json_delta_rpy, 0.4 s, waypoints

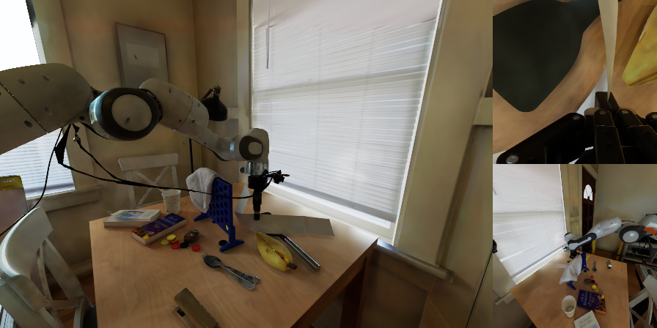R 736 -47 83, -17 -14 -98, -75 -62 21, 3. Camera 191 -527 474, 69 68 -23, 70 -71 0

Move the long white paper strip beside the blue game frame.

{"arm": {"position": {"x": 0.1, "y": 0.2, "z": -1.8}, "rotation": {"roll": -0.3, "pitch": -0.1, "yaw": -0.1}, "grip": 0.00}}
